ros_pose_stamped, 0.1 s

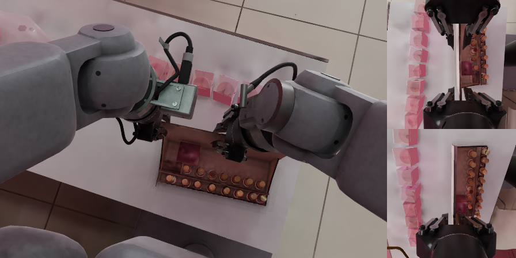R 287 54 154, 0 36 -93, -99 -10 -4, 20. L 279 147 156, 5 -13 -99, -99 -10 -3, 19. Camera 146 36 850, 20 9 -98, 31 -95 -2
right_pose: {position: {x: 0.2875, y: 0.0545, z: 0.1543}, orientation: {x: -0.733, y: 0.656, z: 0.121, w: 0.135}}
right_gripper: {position: 0.0197}
left_pose: {position: {x: 0.2785, y: 0.1468, z: 0.1563}, orientation: {x: 0.739, y: -0.670, z: 0.061, w: 0.034}}
left_gripper: {position: 0.0194}

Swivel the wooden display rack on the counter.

right_pose: {position: {x: 0.2864, y: 0.0571, z: 0.1496}, orientation: {x: -0.732, y: 0.655, z: 0.125, w: 0.137}}
right_gripper: {position: 0.0188}
left_pose: {position: {x: 0.2782, y: 0.1463, z: 0.1507}, orientation: {x: 0.738, y: -0.671, z: 0.062, w: 0.036}}
left_gripper: {position: 0.0185}
